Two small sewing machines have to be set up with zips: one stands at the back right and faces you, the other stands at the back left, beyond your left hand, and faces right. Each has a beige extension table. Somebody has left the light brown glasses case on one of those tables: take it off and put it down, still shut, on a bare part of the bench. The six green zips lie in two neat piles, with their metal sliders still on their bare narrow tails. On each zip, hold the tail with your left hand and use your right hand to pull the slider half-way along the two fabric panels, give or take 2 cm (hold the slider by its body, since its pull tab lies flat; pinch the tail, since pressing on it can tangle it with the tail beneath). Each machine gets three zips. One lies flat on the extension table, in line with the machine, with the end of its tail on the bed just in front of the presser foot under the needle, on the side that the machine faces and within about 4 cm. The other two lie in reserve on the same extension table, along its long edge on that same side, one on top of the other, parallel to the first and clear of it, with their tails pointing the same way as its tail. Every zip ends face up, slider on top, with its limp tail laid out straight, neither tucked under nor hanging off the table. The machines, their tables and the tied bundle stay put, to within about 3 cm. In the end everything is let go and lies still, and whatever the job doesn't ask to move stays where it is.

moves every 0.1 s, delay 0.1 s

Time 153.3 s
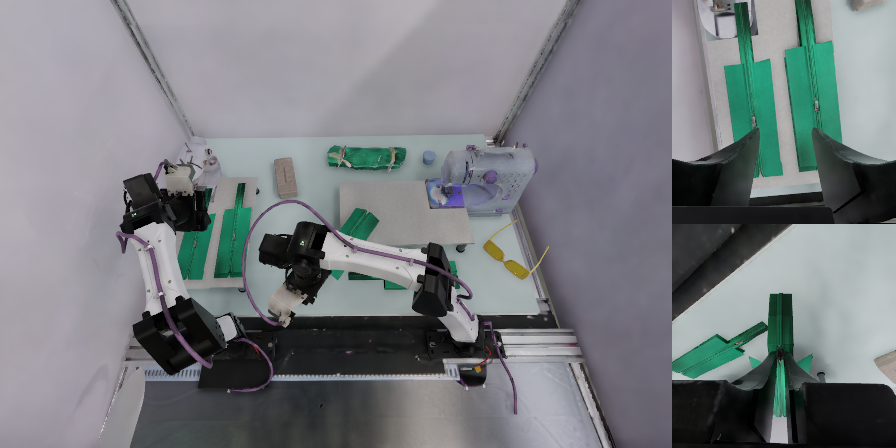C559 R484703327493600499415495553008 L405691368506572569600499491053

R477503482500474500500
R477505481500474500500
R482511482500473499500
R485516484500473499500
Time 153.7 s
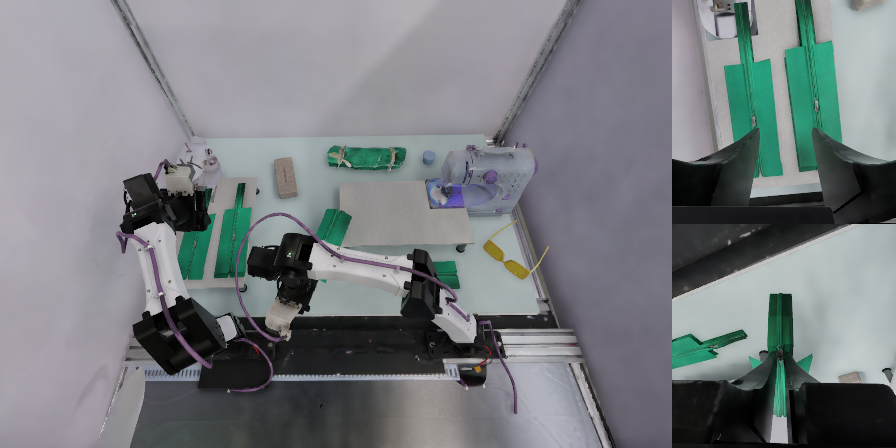C559 R477707323495600498405496531008 L405691368506572569600499491053

R490524489500475499500
R495534492499478498500
R496534494499483498500
R493526494498487500500
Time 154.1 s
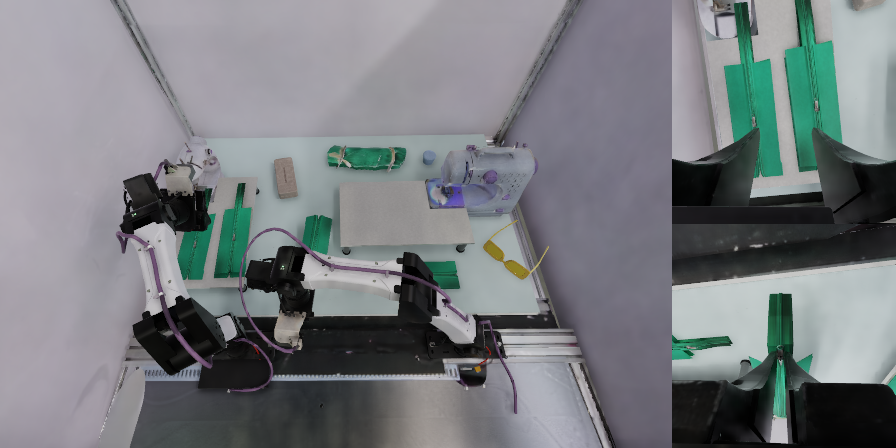C559 R477716321501600497401502510008 L405691368506572569600499491053

R491514495499491502500
R493511495498494501500
R497512497498496499500
R498513500498498499500
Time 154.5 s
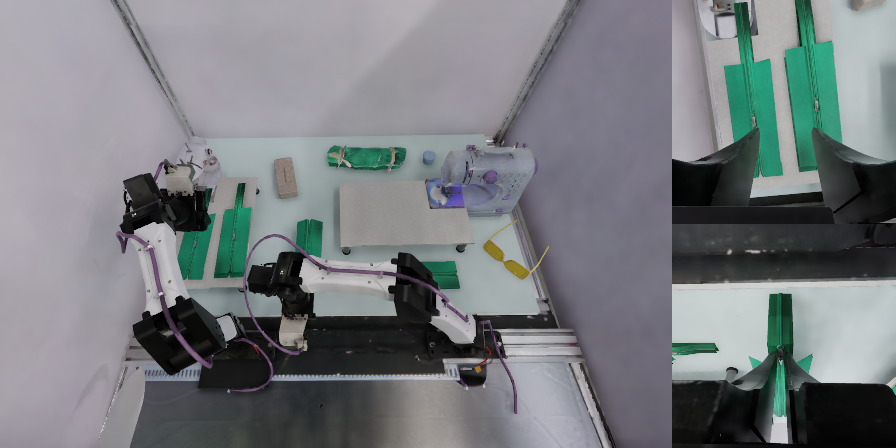C559 R475722321501600497400501502008 L405691368506572569600499491053

R500515507
R500516513
R500516520
R500515524
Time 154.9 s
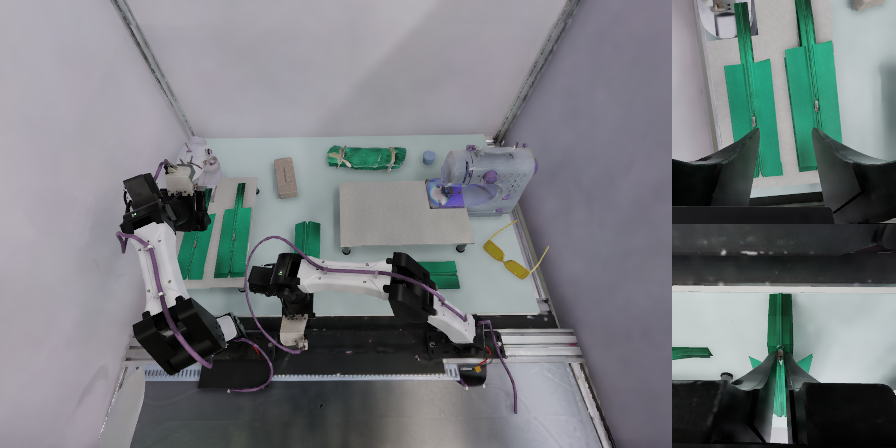C559 R474726323502600496400502500008 L405691368506572569600499491053

R501516524
R501516521
R500517518
R500516515
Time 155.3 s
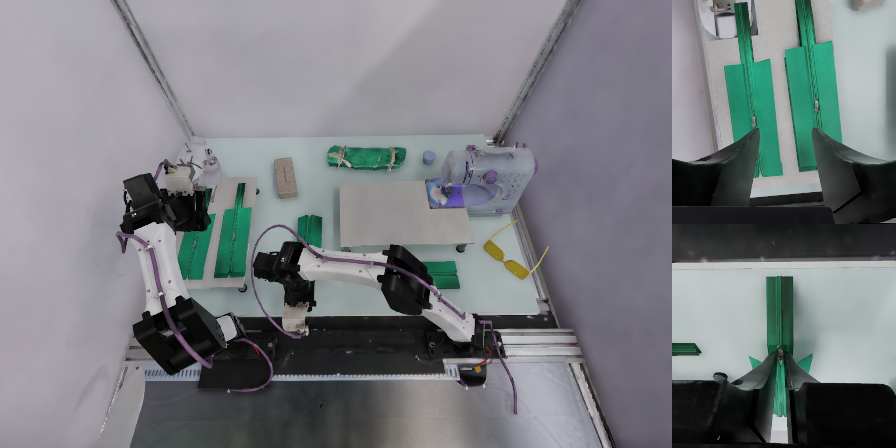C559 R475730332502600496400502502008 L405691368506572569600499491053

R500514511
R500512508
R500511505
R500510504
